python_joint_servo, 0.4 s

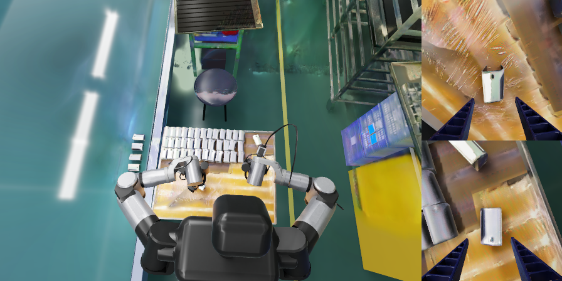R joints -60 -51 66 -114 -43 86 7, 386 -176 67, 38 -15 -91, -35 -94 0, 63. L joints -55 53 -59 -120 66 89 -46, 274 128 72, 0 0 -100, 87 -50 0, 61. Camera 68 48 1319, 34 2 -94, 4 -100 -1
right.servo_j([-1.041, -0.889, 1.153, -1.988, -0.747, 1.508, 0.127])
right.gripper.move(0.063)
left.servo_j([-0.953, 0.926, -1.030, -2.093, 1.151, 1.546, -0.803])
left.gripper.move(0.061)

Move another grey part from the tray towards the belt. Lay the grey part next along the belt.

right.servo_j([-1.034, -0.880, 1.156, -1.966, -0.734, 1.497, 0.126])
right.gripper.move(0.064)
left.servo_j([-0.956, 0.923, -1.054, -2.079, 1.141, 1.524, -0.804])
